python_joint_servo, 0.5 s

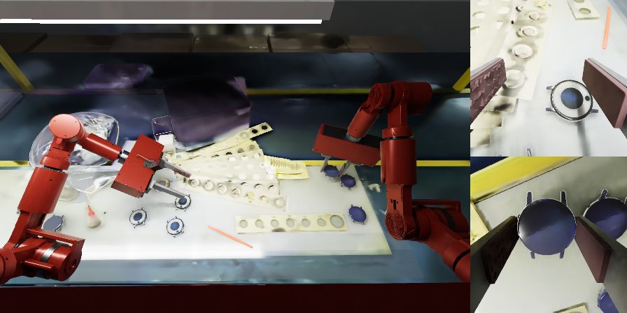R joints 148 -90 -90 -70 -2 123 20, 528 -315 40, 9 -3 -100, -36 -93 0, 48. L joints -117 -88 103 -90 -63 99 63, 468 146 57, -12 -80 -58, -99 12 3, 66. Torso joints 589. Base. Head 0 50. Camera 112 0 617, 64 -1 -77, -1 -100 0
right.servo_j([2.581, -1.563, -1.573, -1.223, -0.030, 2.143, 0.349])
right.gripper.move(0.048)
left.servo_j([-2.034, -1.538, 1.806, -1.573, -1.107, 1.735, 1.099])
left.gripper.move(0.066)
torso.move(0.589)
base.move(0.000, 0.000, 0.000)
head.move(0.000, 0.873)

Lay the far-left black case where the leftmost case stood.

right.gripper.move(0.042)
left.servo_j([-2.138, -1.592, 2.309, -1.677, -0.997, 1.689, 0.810])
left.gripper.move(0.065)
head.move(0.000, 0.871)
